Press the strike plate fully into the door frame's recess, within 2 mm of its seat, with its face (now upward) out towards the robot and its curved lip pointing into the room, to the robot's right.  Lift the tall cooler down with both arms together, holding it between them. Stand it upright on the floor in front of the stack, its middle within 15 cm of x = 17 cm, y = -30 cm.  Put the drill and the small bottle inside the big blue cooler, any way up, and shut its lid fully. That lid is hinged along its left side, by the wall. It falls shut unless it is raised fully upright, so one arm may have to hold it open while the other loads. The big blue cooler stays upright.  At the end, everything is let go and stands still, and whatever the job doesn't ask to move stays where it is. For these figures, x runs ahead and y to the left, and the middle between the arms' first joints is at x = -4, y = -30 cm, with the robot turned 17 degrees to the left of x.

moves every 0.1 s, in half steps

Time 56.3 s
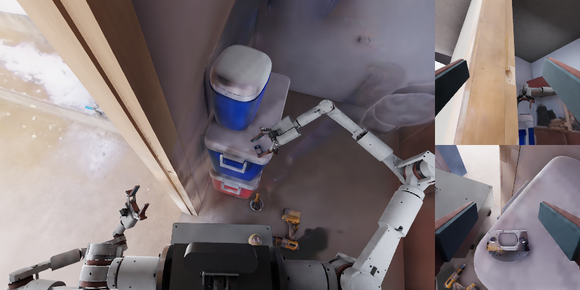C562 R539721360425562477467495594069e657675313 L427716309554425538557500418078e320735235

R556508522476496538500e527612503
R556512520480498530500e520592497
R544510517488500522500e515566492
R527506509493502513500e510538493
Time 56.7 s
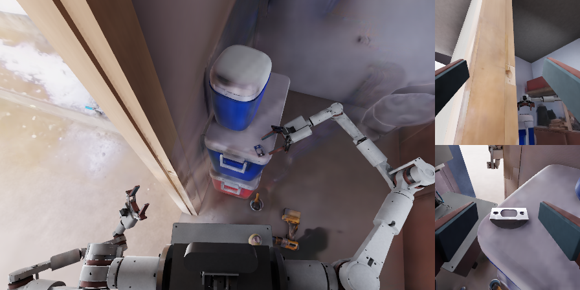C562 R549722363415543469466500594069e661692313 L427716309554425538557500418078e320735235

R510504504497502506500e506514497
hold
hold
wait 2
R490512496e499504501
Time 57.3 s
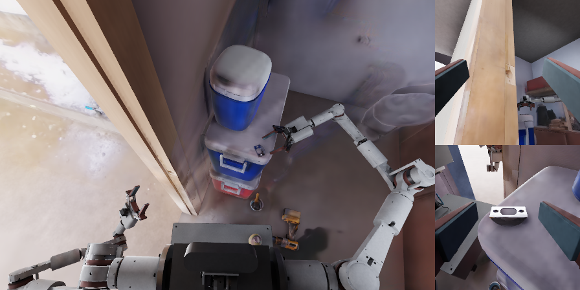C562 R549722364414541470467500594069e662694312 L427716309554425538557500418078e320735235

R470534491e496514504
R469538490e496518504
R486520492e499510501
R497504497
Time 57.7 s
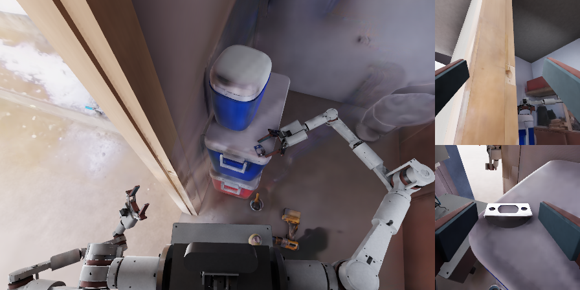C562 R545727362414541470467500594069e661696313 L427716309554425538557500418078e320735235

hold
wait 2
R497500500500500500495
R496502499500500500495
hold
